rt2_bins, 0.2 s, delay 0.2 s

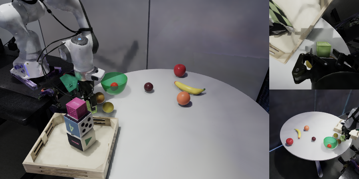R 418 -105 41, -1 0 -100, -82 57 1, 88. Camera 954 -795 721, -32 76 -57, 92 39 0

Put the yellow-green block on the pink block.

0 125 129 128 128 128 128 115
